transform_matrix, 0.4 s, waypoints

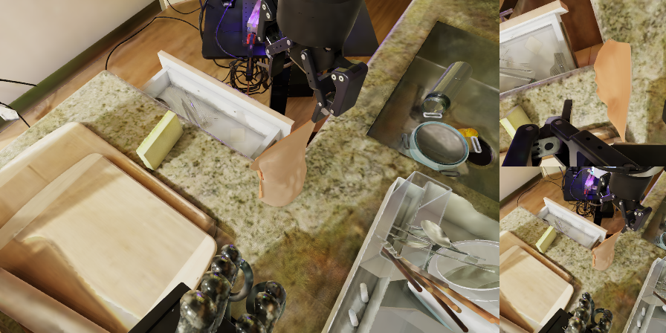R 678 -71 241, -6 -1 -100, 82 57 -6, 89. Camera 940 -134 537, -46 0 -89, 1 100 -1
matrix: -0.568 0.821 -0.060 0.678 0.822 0.569 -0.014 -0.071 0.022 -0.058 -0.998 0.241; gripper: 0.089

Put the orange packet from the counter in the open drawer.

matrix: -0.588 0.802 -0.105 0.697 0.809 0.582 -0.079 -0.068 -0.002 -0.132 -0.991 0.176
